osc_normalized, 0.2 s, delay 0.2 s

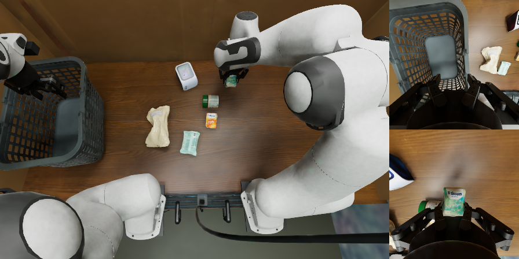R 532 -160 118, -11 0 -99, 0 -100 0, 46. L 339 503 355, -1 0 -100, 0 -100 0, 72. Camera 7 38 907, 33 -1 -94, -4 -100 0

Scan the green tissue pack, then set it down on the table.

[-0.008, -0.024, -0.141, 0.000, 0.000, 0.000, 0.19, 0.000, 0.000, 0.000, 0.000, 0.000, 0.000, -0.68]
